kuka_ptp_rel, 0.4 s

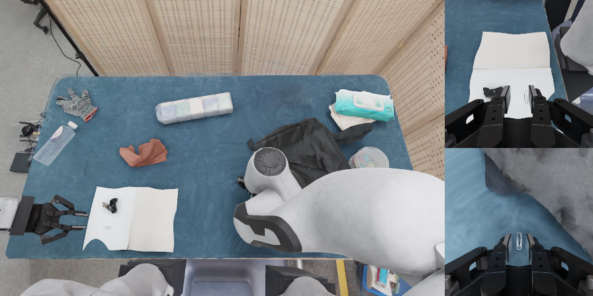R joints 14 6 13 -161 -8 167 7, 322 -79 35, 0 -1 -100, -30 -95 1, 21. L joints -10 7 73 -149 -27 107 126, 181 444 117, 4 -70 -71, -100 -5 0, 26. Camera 157 8 853, 36 4 -93, 7 -100 -1

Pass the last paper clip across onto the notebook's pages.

R: PTP_REL {A1 0.31, A2 0.45, A3 -0.41, A4 0.07, A5 -0.51, A6 0.38, A7 0.41}
L: PTP_REL {A1 -0.16, A2 -0.07, A3 0.20, A4 -0.05, A5 0.09, A6 0.03, A7 -0.02}
L: GRIP(26.0)
